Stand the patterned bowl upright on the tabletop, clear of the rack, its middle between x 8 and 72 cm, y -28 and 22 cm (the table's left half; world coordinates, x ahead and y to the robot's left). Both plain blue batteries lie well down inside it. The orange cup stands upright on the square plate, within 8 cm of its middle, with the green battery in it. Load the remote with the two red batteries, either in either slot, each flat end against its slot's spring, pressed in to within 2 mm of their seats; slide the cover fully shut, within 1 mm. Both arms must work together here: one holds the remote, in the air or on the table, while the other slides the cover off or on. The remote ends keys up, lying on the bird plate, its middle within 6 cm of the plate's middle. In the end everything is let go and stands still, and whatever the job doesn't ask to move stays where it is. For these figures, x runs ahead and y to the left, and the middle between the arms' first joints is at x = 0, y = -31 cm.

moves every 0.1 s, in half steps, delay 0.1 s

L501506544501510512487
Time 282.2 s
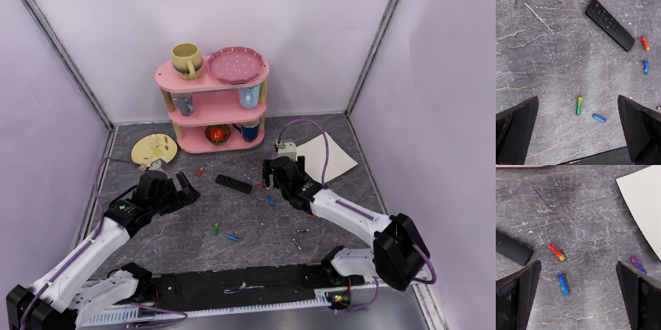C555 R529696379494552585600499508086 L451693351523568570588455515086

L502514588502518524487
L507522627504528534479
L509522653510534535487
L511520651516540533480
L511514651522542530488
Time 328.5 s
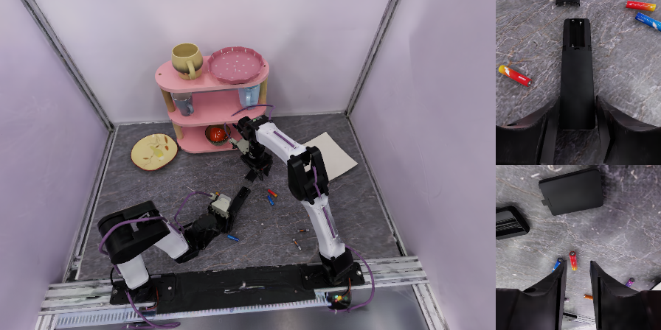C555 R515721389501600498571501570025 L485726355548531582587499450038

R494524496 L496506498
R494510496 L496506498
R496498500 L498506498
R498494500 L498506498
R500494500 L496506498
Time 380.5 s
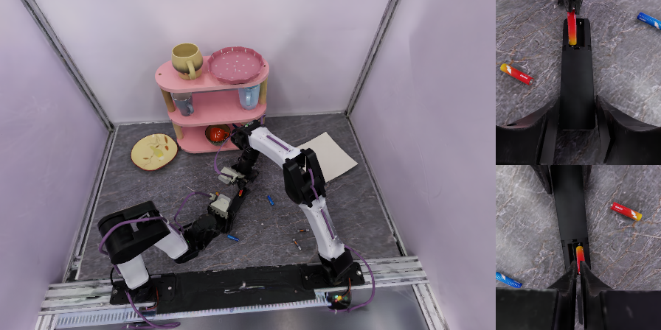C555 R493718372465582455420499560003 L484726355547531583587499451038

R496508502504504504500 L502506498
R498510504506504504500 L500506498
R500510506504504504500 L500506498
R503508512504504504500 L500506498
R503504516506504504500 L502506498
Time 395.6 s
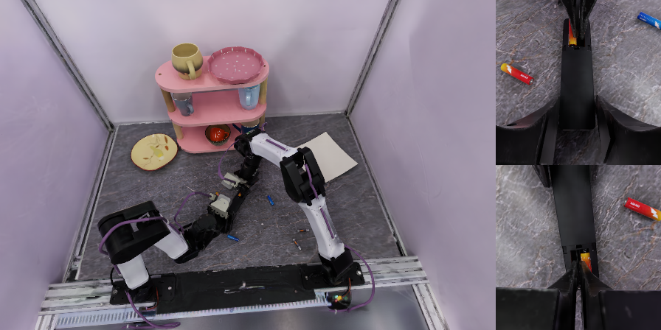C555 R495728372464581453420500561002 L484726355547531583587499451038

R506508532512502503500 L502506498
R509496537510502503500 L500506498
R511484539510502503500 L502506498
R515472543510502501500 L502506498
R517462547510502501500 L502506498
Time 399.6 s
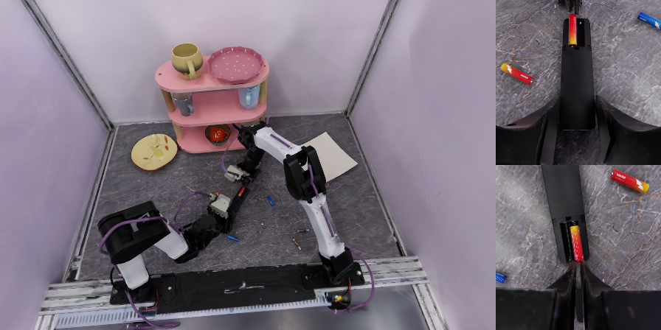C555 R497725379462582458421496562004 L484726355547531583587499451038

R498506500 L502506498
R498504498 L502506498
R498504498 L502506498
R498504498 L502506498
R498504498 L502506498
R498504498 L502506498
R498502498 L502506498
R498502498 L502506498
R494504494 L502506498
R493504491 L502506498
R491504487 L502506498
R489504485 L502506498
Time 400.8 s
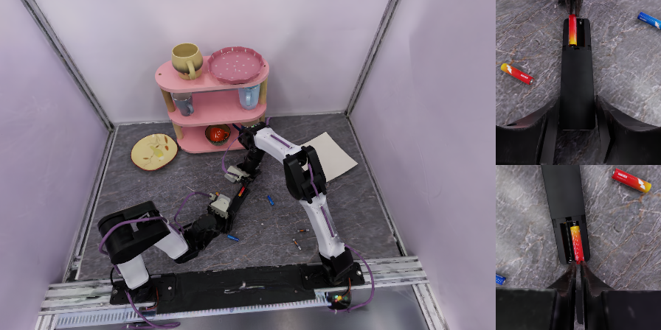C555 R497725380462583458421495562004 L484726355547531583587499451038

R485506481 L502506498
R483506479 L502506498
R484508475 L502506498
R482508473 L502506498
R480510470 L502506498
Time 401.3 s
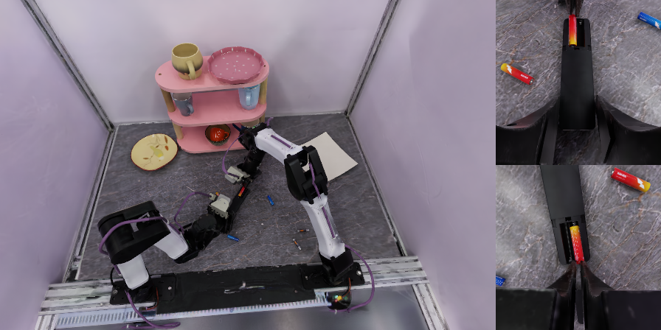C555 R497726379461583460422494563004 L484726355547531583587499451038

R480512468 L502506498
R478514466494496498500 L502506498
R479516464494496498500 L502506498
R478516466494496498500 L500506498
R482510473494496498500 L502506498
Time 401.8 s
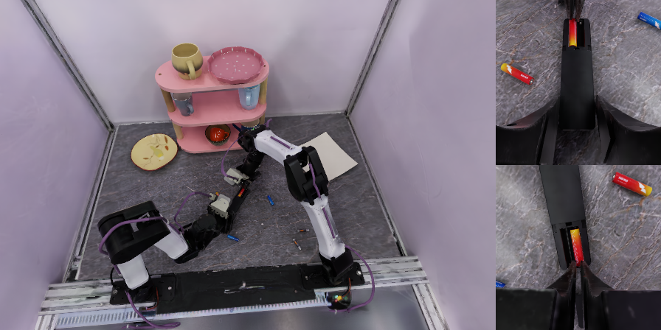C555 R495727377462583459421495562004 L484726355547531583587499451038

R487504485 L502506498
R491504487 L502506498
R491504487 L502506498
R491504489 L502506498
R493504489 L502506498
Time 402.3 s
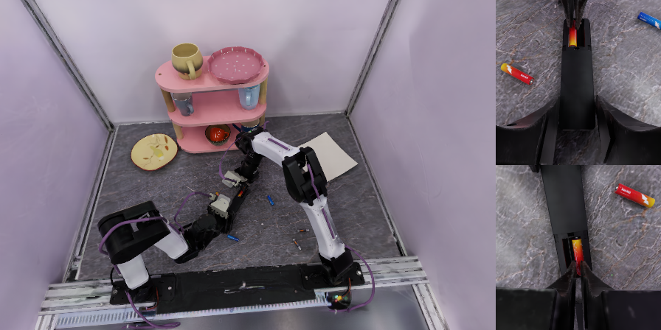C555 R495727376463583459421495561004 L484726355547531583587499451038

R493504491 L502506498
R494504494 L502506498
R496504494 L502506498
R496504496 L502506498
R496504496 L502506498
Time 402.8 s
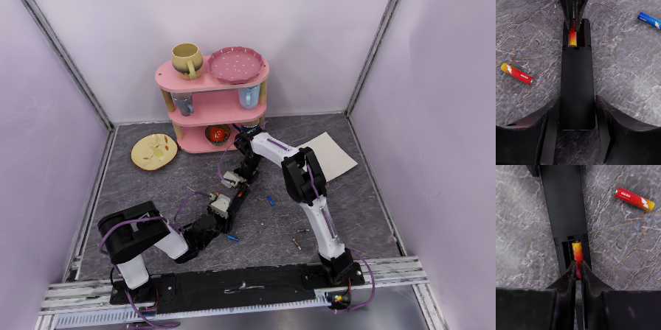C555 R494727375463583458421496561004 L484726355547531583587499451038

R498502498 L502506498
R498502498 L500506498
R508484507 L502506498
R517466517 L502506498
R519440519498502500500 L502506498
R520416522500504498500 L502506498
R507414517501528482500 L502506498
R495422508501550462500 L502506498
R490448501500574448505 L502506498
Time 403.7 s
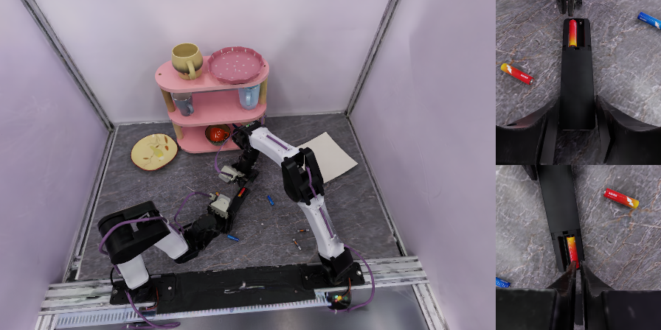C555 R493719378464584460426500567004 L484726355547531583587499451038

R482466493500584438505 L502506498
R482478493502596440507 L502506498
R486480505510604443505 L500506498
R489480513516610449506 L500506498
R482480523523612456500 L502506498
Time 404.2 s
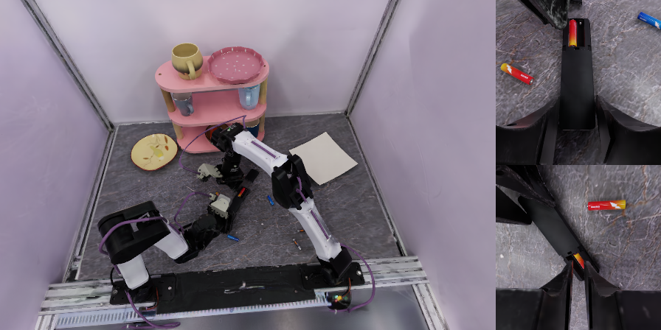C555 R486719372479593470469523592012 L484726355547531583587499451038

R474482526529614466505 L502506498
R470486528532616474500 L502506498
R466490532535618483505 L502506498
R465494534537618489500 L502506498
R466496532536618497505 L502506498
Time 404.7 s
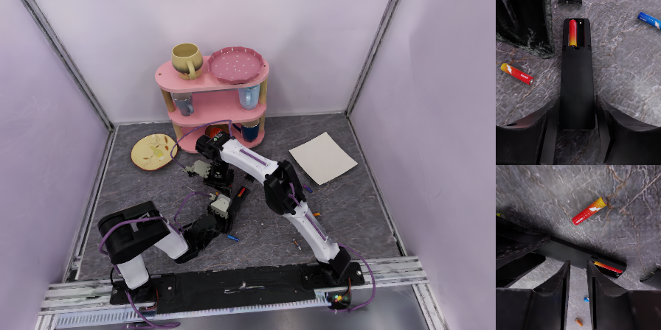C555 R480722369489599489533514593019 L484726355547531583587499451038

R461490533540616505500 L500506498
R459480537541606511505 L502506498
R455460545547598519500 L502506498
R460440553542570523500 L502506498
R470432554538546523500 L502506498
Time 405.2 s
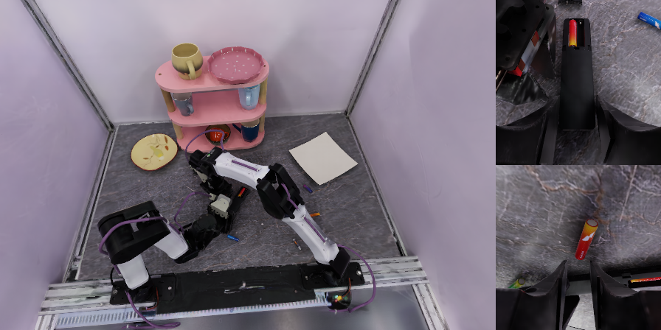C555 R476732365495600504578501563024 L484726355547531583587499451038

R478434555531528518500 L502506498
R488438551527518514500 L502506498
R493436546525512512500 L500506498
R493436546525508512500 L500506498
R495438542521506512500 L502506498
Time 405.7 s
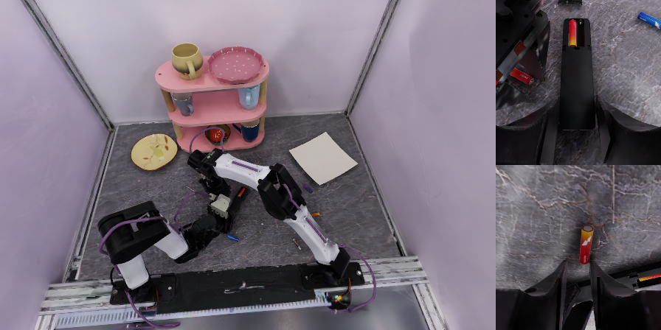C555 R473730368492599511584501555024 L484726355547531583587499451038

R498448532517504509500 L502506498
R500468522510502505500 L502506498
R501492512 L502506498
R504508504 L502506498
R504512502 L502506498
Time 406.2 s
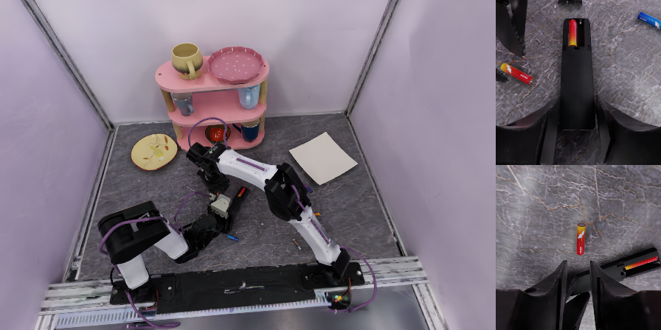C555 R472722372488597520584500554024 L484726355547531583587499451038

R502510502 L502506498
R500510500 L502506498
R500510498 L502506498
R500512496 L500506498
R504516494 L502506498
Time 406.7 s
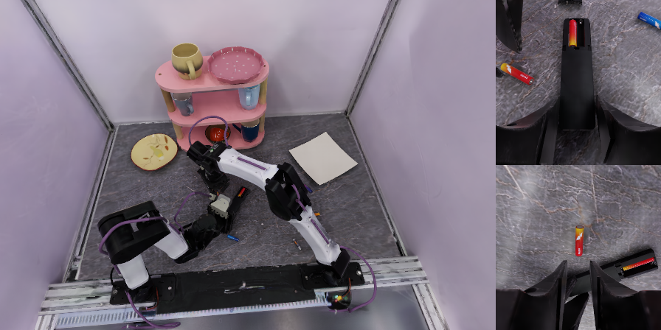C555 R472721373487597520585500553024 L484726355547531583587499451038

R504514494 L502506498
R502508494 L502506498
R502502496 L500506498
L500506500
L502506498
